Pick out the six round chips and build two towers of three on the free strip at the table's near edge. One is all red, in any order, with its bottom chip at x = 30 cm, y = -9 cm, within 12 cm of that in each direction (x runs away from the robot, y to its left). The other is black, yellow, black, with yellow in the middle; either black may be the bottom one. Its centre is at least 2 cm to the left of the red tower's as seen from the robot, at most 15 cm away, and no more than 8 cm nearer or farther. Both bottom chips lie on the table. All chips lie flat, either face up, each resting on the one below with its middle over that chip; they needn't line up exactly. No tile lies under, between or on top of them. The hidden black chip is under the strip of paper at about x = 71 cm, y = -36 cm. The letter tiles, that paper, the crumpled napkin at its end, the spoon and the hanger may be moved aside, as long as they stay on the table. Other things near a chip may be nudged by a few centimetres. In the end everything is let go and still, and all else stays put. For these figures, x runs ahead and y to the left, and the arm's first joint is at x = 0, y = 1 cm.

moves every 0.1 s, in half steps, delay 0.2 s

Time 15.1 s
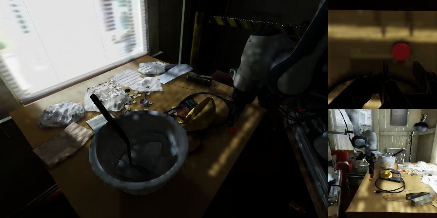C541 R570621369500600502435502424042e620460341

R366422564512486527500
R350470577515482524500
R341504587514482520500
R330526597515482518500
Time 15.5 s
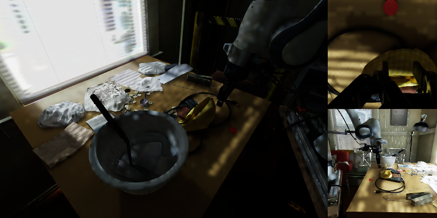C541 R554602377486599506440497420042e633456340

R324536602517482517500
R319538606517482517500
R321536610517484517500
R322532614515484518500
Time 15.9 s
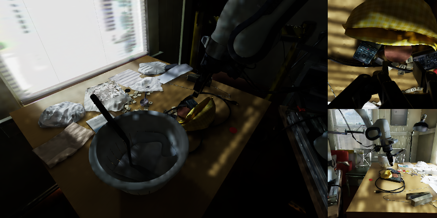C541 R531602389475596509447495415042e617461342

R320526616517486520500
R317524612515486521500
R316522611515486521500
R312522609517484523500
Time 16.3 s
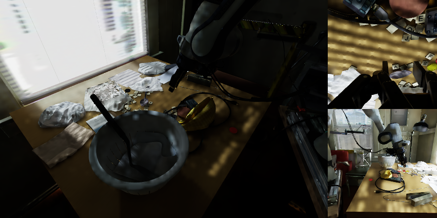C541 R507604404466593513455496411042e601471350

R312522609515484524500
R312532609515484524500
R314542608515484524500e419668568
R327564599513488518500
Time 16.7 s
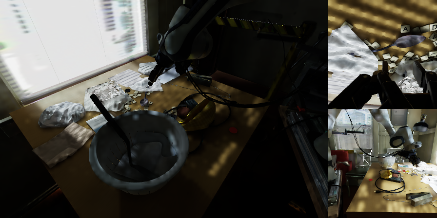C541 R483606419456588515462497408042e590486360

R341582587509492511500
R365588570508494506500
R384586558508496504500
R410566542510498502500
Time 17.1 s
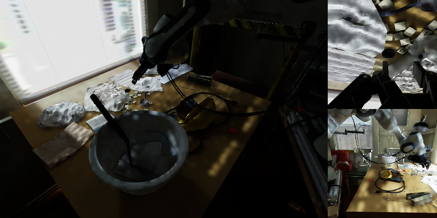C541 R462613432449584515467497406042e581506368

R427548528510498502500
R444524514510500502500
R457508502507500502500
R468500496507500499500
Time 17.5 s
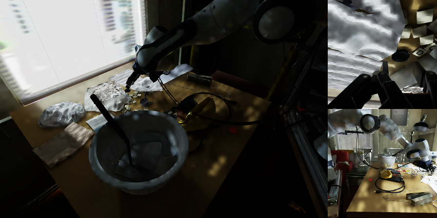C541 R453624439447584515468497405042e576527371

R476496494507500499500
R481496493506502498500
R484498490506502498500
R487502490
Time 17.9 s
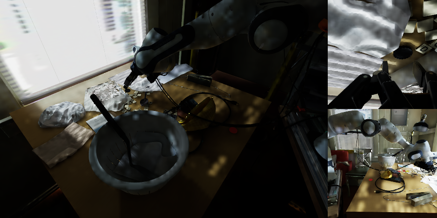C541 R450625440446583515469497405041e576533371

R491502492
hold
R502502506
R504500507
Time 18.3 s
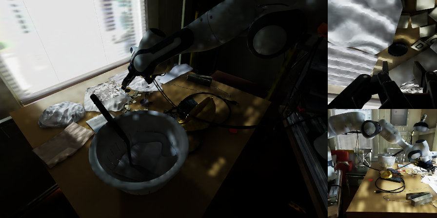C541 R448625438447583517469500405041e575534369

R505498506
hold
hold
hold
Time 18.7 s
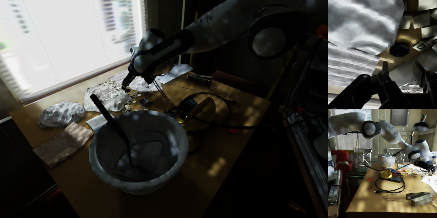C541 R448625439447583518468500405041e575535369

hold
hold
R499498496
R499498496
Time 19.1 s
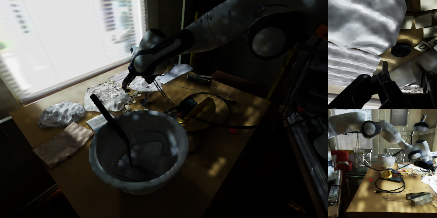C541 R448625440447583518468500405041e575535369

R499498496
hold
hold
hold
hold
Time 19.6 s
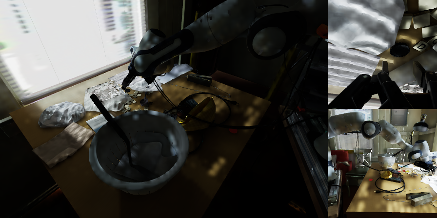C541 R448625439447583518468500405041e575535369

R494510500500494500500
R486520499500488500500
R484526500502488499500
R485530504503490500500
R487532506503494500500
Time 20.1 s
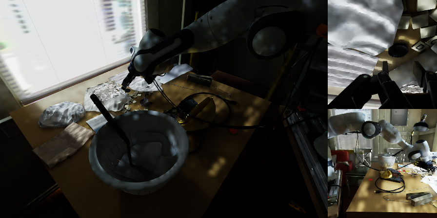C541 R448625439447583516470499405041e575536370

R490532503501494502500
R490530503
R491526502
R494522502
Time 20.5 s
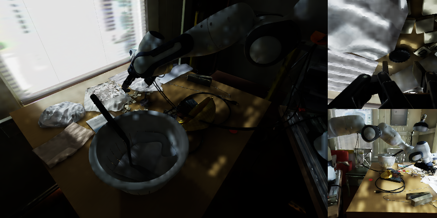C541 R447628439447584515472499404041e575541370

R494518500
R499512498
R505508496
R505508496
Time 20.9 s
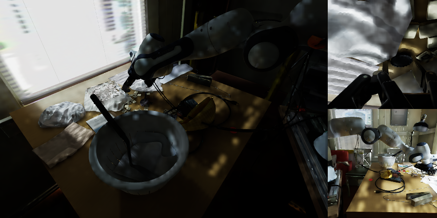C541 R447630439447583515472499404041e576544370

R505508496
R505508496
R505508496
R505508496
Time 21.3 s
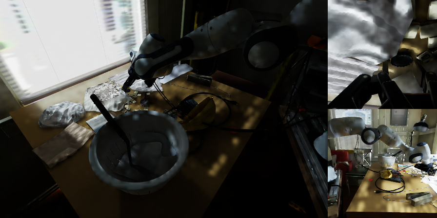C541 R447630439446583515472499404041e576544370

R505508496
R505508496
R505508496
R505508496
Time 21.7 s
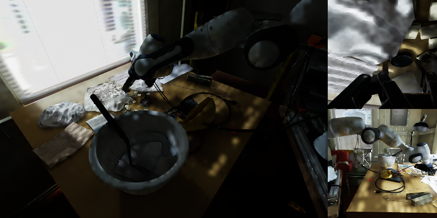C541 R447630439446583515473500404041e576543370

R505508496
R503508497
R503508497
R503508497
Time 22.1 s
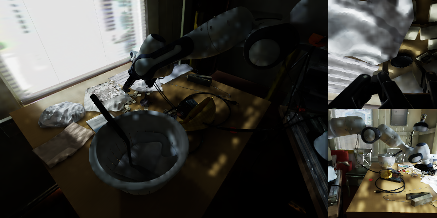C541 R447630439446583515474500404041e576543370

R503508497
R502508496
R502508496
R503508497
R503504497500500500460
R503502497500500500460
R502502496499500498462
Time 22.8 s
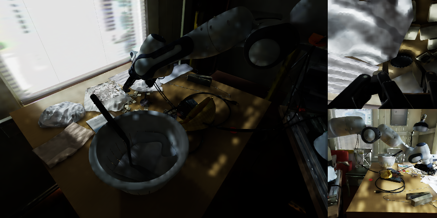C541 R447630439446583515473500404040e576542370

R499504493499500498471
R499504493499500498471
R499504493499500498471
R499504493
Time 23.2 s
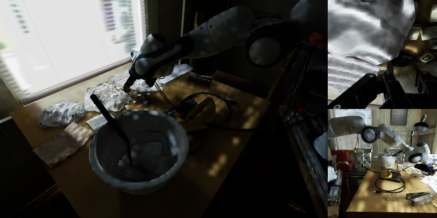C541 R448630440446583515473500404029e576541370

R499504493
R499504493
R499504493
R499504493
R499504493
R499504493
R499504493
R499504493
R499482496
R499462496
R508426488
R514392483499500496490
R541368462500500494490
R541382465
R573382444500500494490
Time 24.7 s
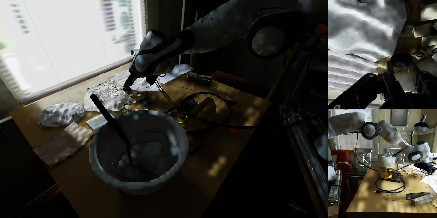C541 R449626438447584514473499404029e576533370

R609410421501502492490
R639430401501502489490
R665450382500500487490
R686474366497500484490
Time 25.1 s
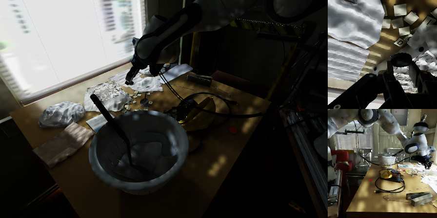C541 R456612430449585513473499404029e579511367

R703494359496500480490
R707500361497500481490
R695484372500502484490
R673460382502502490490
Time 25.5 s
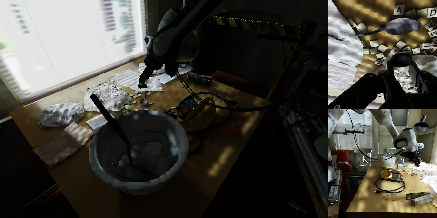C541 R477609412456589510474498404029e587488360

R655444390502502493490
R645438393502502496490
R639438395503504497490
R635442396502506499490
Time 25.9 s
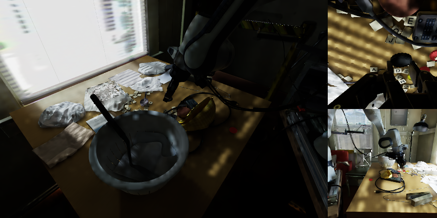C541 R506612392465593508475499403029e599473351

R629444396502506499490
R626444398502508499490
R622452399502506499490
R619462396500506497490
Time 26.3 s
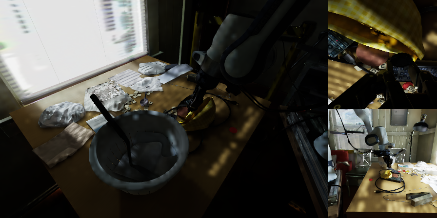C541 R530610374472596507476500403029e612463342

R597500410500508503490
R575534431501508507490
R537560461502508512490
R503576479503506510490
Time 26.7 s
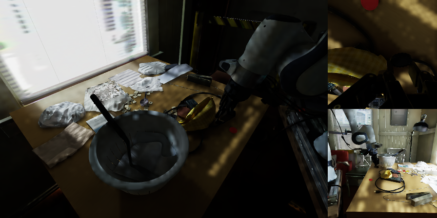C541 R552611357478597505476500403029e624458337

R475572492503504510490
R460564500502506509490
R450552503501506507490
R443540504501506510490
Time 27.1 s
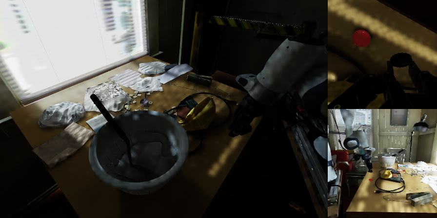C541 R563621351477597507476501403029e616460338

R437532506501506510490
R437528506501506510490
R437518506501506510490
R436510507499506511490
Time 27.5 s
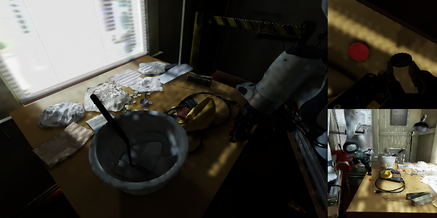C541 R565627351478597507476501403029e606466340

R436502507500506513490
R436498507500506513490
R437496509499506511490
R437496509499508511490
